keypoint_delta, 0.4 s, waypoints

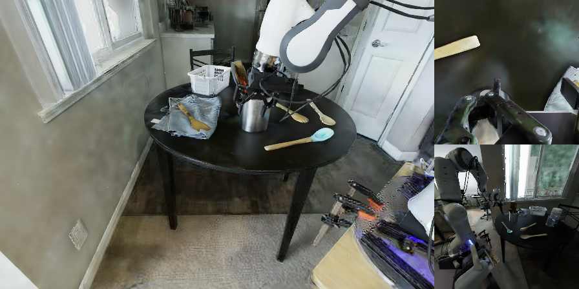R 123 317 669, -14 98 16, -99 -13 -7, 77. Camera 462, 1 56 83, 100 -2 0

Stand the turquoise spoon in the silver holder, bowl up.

R665498530483493378503501458
